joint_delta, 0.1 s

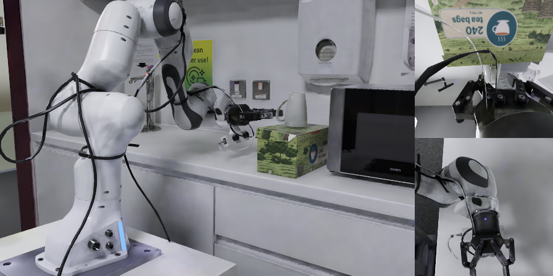R joints 14 27 -1 -112 -84 80 140, 584 -152 162, 3 -100 10, 100 3 1, 66. Camera -584 -825 321, 76 63 -18, 64 -77 0

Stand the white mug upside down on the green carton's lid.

R517485508500510470474505
